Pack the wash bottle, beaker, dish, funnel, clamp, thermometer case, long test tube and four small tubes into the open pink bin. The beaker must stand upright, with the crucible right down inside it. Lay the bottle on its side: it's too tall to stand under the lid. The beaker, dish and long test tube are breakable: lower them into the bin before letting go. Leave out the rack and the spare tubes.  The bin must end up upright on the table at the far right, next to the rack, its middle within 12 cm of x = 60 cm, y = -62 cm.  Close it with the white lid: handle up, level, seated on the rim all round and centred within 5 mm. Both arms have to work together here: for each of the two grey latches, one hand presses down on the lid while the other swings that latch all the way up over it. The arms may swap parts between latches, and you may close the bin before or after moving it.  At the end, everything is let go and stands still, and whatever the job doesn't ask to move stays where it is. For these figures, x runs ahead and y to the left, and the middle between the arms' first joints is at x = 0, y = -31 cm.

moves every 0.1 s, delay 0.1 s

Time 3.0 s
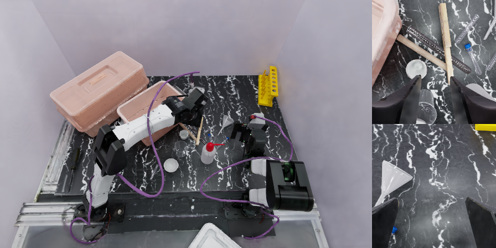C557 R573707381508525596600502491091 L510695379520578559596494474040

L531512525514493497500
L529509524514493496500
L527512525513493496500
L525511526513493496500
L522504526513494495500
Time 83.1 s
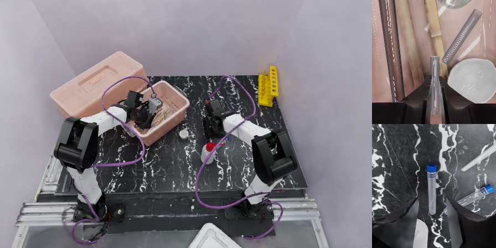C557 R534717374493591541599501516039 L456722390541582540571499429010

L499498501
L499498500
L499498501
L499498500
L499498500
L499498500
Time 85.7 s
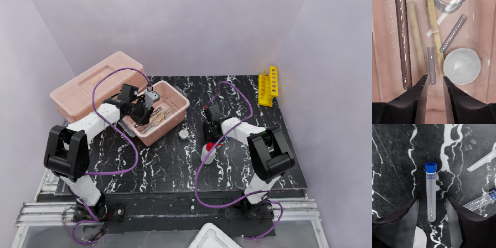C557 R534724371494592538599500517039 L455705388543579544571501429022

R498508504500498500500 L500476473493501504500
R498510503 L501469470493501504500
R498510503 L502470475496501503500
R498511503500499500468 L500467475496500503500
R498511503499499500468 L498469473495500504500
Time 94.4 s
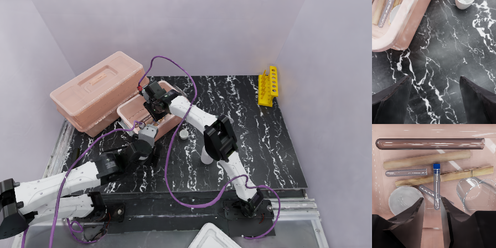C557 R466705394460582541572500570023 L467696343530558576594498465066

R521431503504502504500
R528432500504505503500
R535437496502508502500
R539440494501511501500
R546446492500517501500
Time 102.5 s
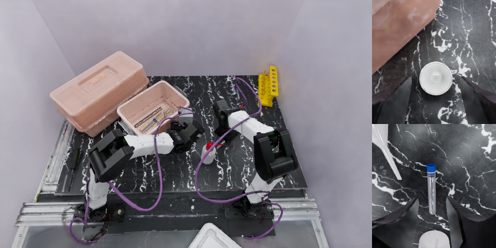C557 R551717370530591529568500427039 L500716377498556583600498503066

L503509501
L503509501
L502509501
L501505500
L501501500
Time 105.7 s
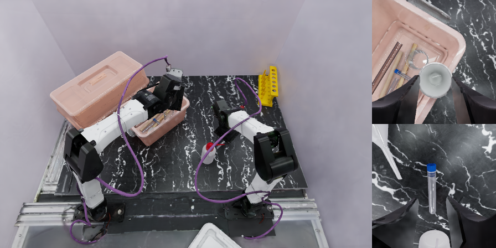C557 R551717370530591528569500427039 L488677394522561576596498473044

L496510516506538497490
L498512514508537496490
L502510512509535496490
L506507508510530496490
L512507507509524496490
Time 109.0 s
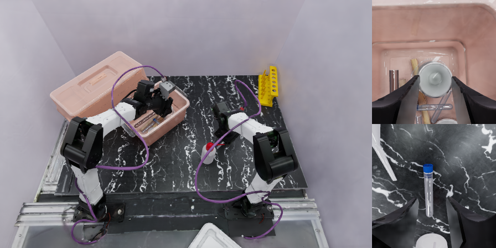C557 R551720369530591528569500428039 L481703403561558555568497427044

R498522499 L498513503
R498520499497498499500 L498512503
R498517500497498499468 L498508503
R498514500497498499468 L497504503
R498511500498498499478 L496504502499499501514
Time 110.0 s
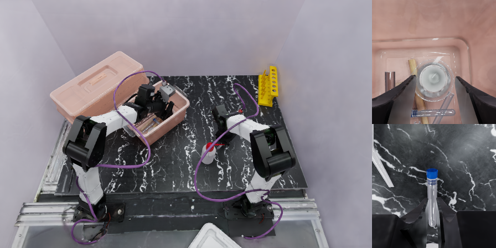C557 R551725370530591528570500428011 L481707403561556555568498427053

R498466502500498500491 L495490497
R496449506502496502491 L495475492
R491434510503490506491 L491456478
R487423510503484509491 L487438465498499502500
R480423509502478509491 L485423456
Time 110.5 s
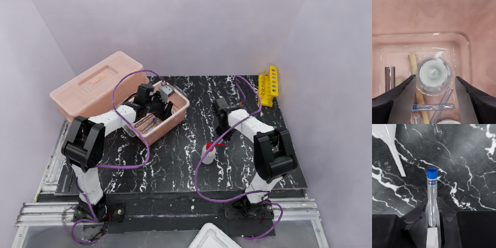C557 R549713372527592530573501432011 L479706401560559554568497427053

R485446502500483506491 L489434466
R480452499499481505491 L489441463
R475463497500483503491 L490460461
R466462502503482502491 L490467454
R461468505504483501491 L490467453
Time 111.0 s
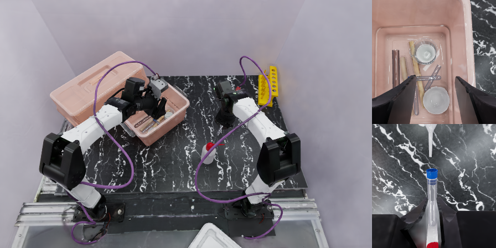C557 R543694376514592536585507448011 L474685389560558555569498427053

R458477505504485499491 L489477449500498500538
R457483507505488498491 L488489448498498500538
R461488506505490497491 L490497452497498501527
R462486508508491497491 L490500453
R462483511510492496491 L490500453
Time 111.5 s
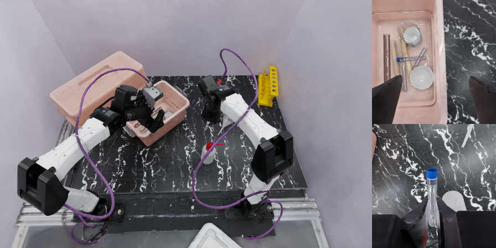C557 R527687376506591542594509466011 L471679373560558555568499427091

R466483513510494497491 L490502456
R463482514511494497491 L489500455500498499500
R462483514511494497491 L489499456
R465483514511494497491 L490502459
R462482514512493498491 L490505458499498499500
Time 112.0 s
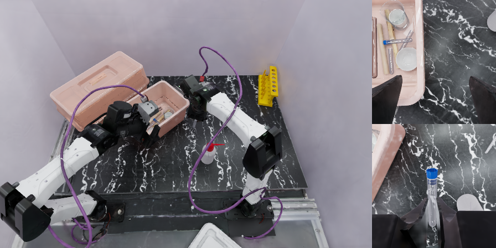C557 R512684379504587550597508478011 L468680356560558555568499426091

R461481514512493498491 L490510458499499499500
R464481514512494498491 L490513461
R460480515512493499491 L490519463498500500500
R460481514512492499491 L492524467499501500500
R463481514512493499491 L493527472498501500500
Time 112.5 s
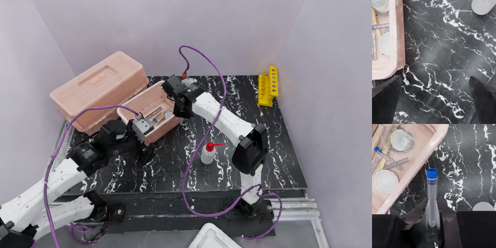C557 R498681381500582557599508489011 L465685341563557553565498424091

R461481513512492499491 L495531475499503500500
R459480514513492499491 L498530481500504499500
R461480514513492500491 L500528484501504498500
R459483513513492501491 L502525487502505497500
R456486513512492501491 L504521489504505496500
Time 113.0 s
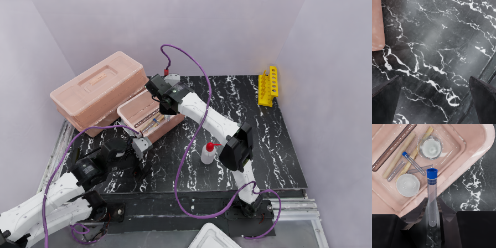C557 R483678384494576564600507501011 L462700331563562547562497422091

R459486513511493502491 L506515492504505496500
R458495513509493503491 L507506494504505496500
R461506511507494503491 L508495499504503496500
R467506511506495504491 L508491501504503496500
R468514510504497505491 L507493500503502496500
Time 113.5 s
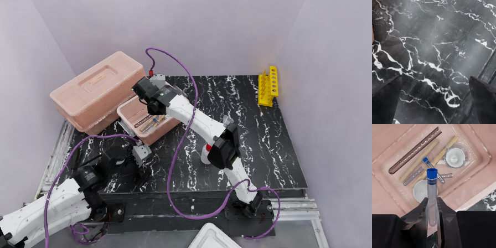C557 R470681386488573568599506510011 L462706329565561546560497420091

R470519508501497506491 L506494499503502497500
R472517506501498507491 L505494499502502497500
R472523504498498508491 L504495499502502498500
R472528503497498509491 L502497500
R474528502496498508491
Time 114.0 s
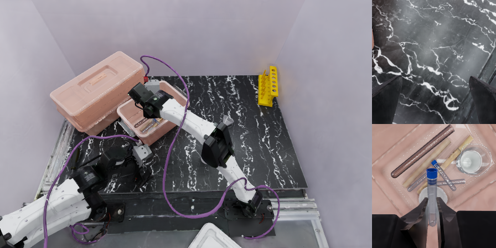C557 R464691389486574566599507513011 L463705329567558546558498419091

R475536502495499508491
R476537502495499508491
R477533503495500508491
R480529503496500507491
R481523504498500507491
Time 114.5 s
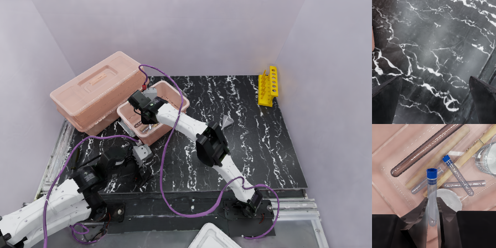C557 R459706388483579559598510514011 L463704329567557546558498418091

R483516505499501508491
R485511505500501508491
R488508505500501507491
R490509505500501505491
R491510504500501505491
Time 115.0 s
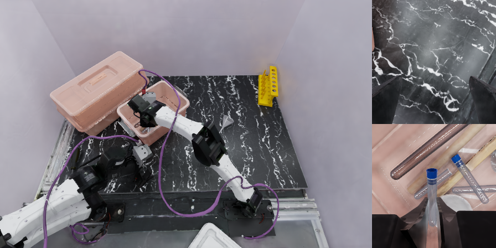C557 R456712389481580557598514514011 L463704329567557546558498418091

R492510503500501504491
R493510503500501504491
R493509504501501504491
R493509504501501504491
R493506504501501504491
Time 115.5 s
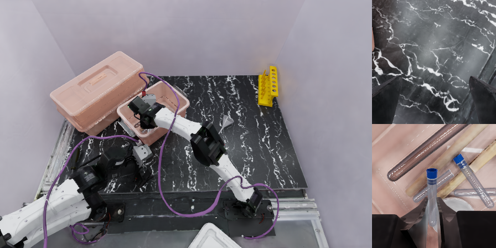C557 R456716388480580556598514514011 L463704329567557546558498418091

R493502504501501504491
R493500504501501504491
R494501504501501504491
R494501504501501504491
R495501503501501504491
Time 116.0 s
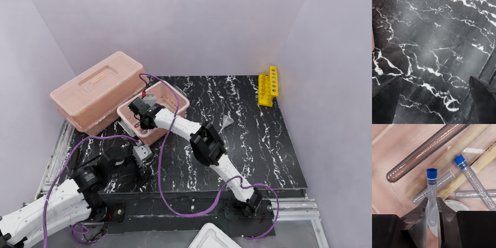C557 R455717389480580557598515514011 L463704329567557546558498418091

R496500502
R497500501
R498498500
R500499500
hold
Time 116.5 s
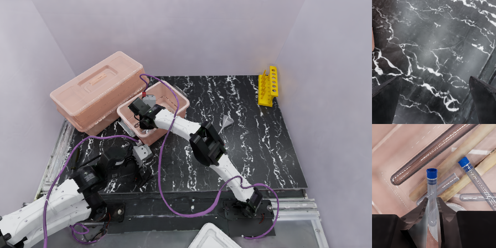C557 R454717389478579557597518513011 L463704329567557546558498418091

hold
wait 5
R500498500
R500498500
R500498500500500499514 L508504502500495499500
R500498500500500499513 L516508504501490498500
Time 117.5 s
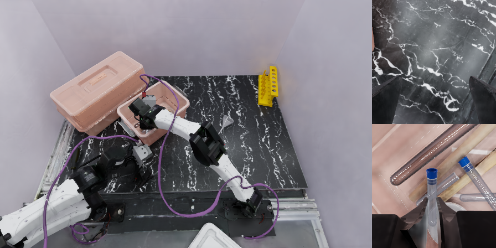C557 R454718389478579557597518513011 L464705329568557546557498418091

R502485503500500499512 L527512508503482496500
R504473507 L533511517505474494500
R505459507504500499500 L533504522507471491500
R508455505507500498500 L532496525510471487500
R512460502507499496500 L527489524511473485500
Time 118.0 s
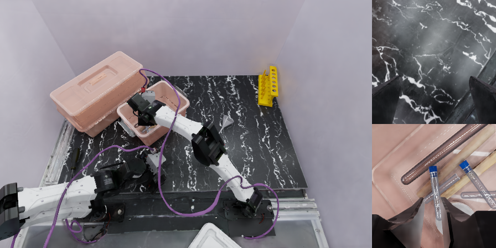C557 R453710390477578558597519513023 L474715326560561552565501424091

R514450501510499495500 L527484519512476483500
R514433503513499497500 L528483515513479482500
R513420504516500499500 L528485512513481483500
R509428504515500501500 L519484512510484485500
R515433502513501500500 L518483511510485484500
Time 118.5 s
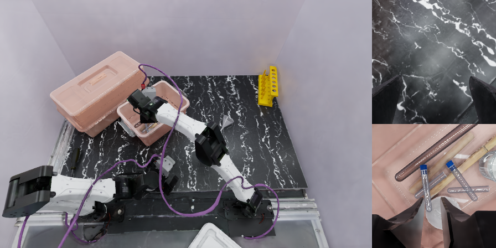C557 R458702391481576562598512515023 L485717327555549567576502435091

R521440500511501498500 L521482508512486483500
R525447499510501497500 L523486504512487485500
R535450500508502496512 L525488501512488485500
R544455501506504496512 L526482503513488483500
R543464502504505496508 L525477504512489483500
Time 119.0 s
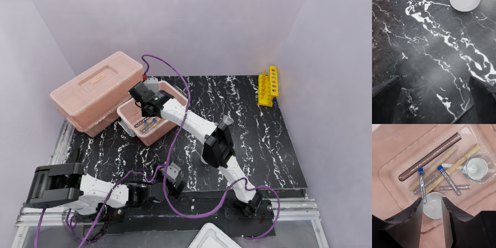C557 R463687390482571568598510516030 L492719325554537576581503441091

R549473505502506495500 L529474503512490482500
R552480505500507495500 L534470502513492482500
R545485501499505494500 L532472501512493483500
R547483500499505495500 L531475504511494485500
R547481500499505496500 L530475508509494486500
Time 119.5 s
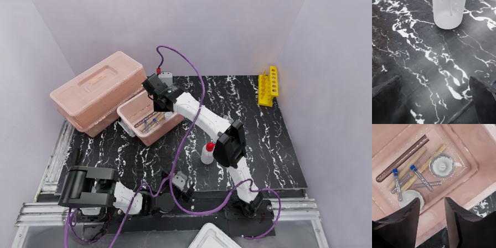C557 R479682392490573568599505509034 L502718323555521581582502443091

R543482498499505497500 L528475510508494487500
R544481499498505497500 L526479514505495490500
R546482499498505497500 L523482519503495492500
R540486496497503497500 L520485519502495494500
R544489495496504497500 L520489522501496495500
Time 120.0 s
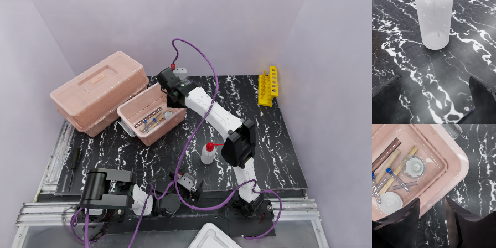C557 R494679394499576566600501500034 L512715326555511583583499445091

R544490495496503498500 L521493521501497497500
R539491494497503498500 L519494518501498497500
R542494494497503499500 L514495514
R542496494498503500500 L508496509
R536497494498502500500 L505495506
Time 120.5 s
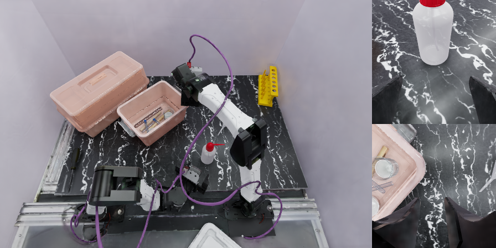C557 R510680394506580560600497493034 L517714331553509584584498447091

R536498497499502501500 L505494506
R535500499501502502500 L505493507500498498500
R530503497501501502500 L505493507500498497500
R532504498501502503500 L504494506500498498500
R532503501502502504500 L501498504
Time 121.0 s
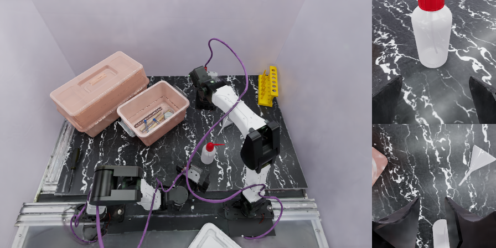C557 R526685392511583554599495487034 L518713332553508584585497447091

R527503501502501504500
R528504501502501503500
R523502502503501503500
R521502501503500503500
R518500501503500503500
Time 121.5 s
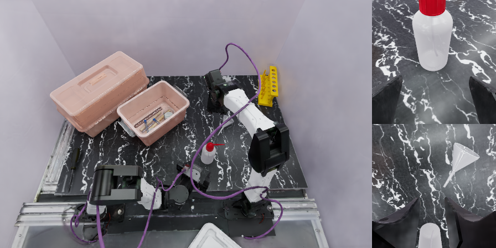C557 R538690392512585551598497481034 L518712332553508585585496447091

R512496502504499502500
R509495503504499502500
R506495502504498502500
R507496501504499502500
R508497501503499501500
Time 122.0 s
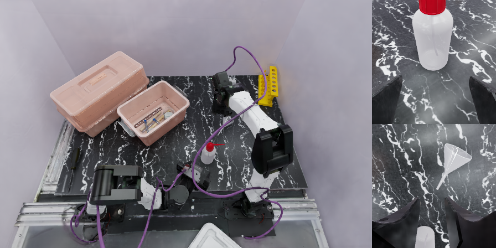C557 R543693392512586550598498480034 L518713332553508585585497447091

R508496501504499501500
R508495502504499501500
R508496501503499501500
R506494502504499501500
R503493502504499501500
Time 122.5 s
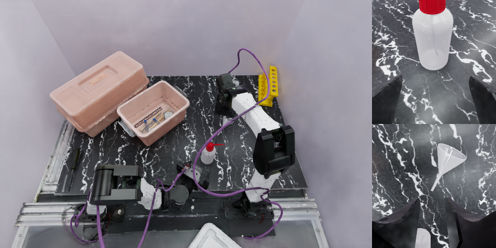C557 R547695392512586550598498479034 L518713332553508585585497447091

R500492501504499501500
R499491502504499501500
R500491502504499501500
R500491501503499501500
R500492501503499501500
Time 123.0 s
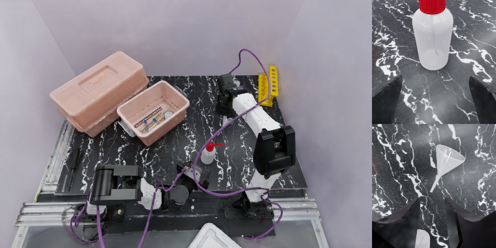C557 R547695392512585551598499479034 L518713332553508585585497447091

R500495501
R500498501
hold
R501502500
R501502500
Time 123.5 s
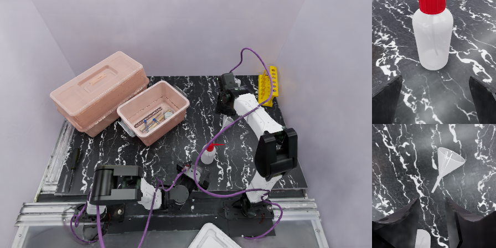C557 R547692392511584553598501480034 L518713332553508585585497447091

R501502500
R500502500
R500502499
R499502499
R499502500
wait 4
R501506497499505500500 L507501511
R502511493499510500500 L514502522501500500500
R504519489499517500500 L519503532
R505523486500522499500 L521504533
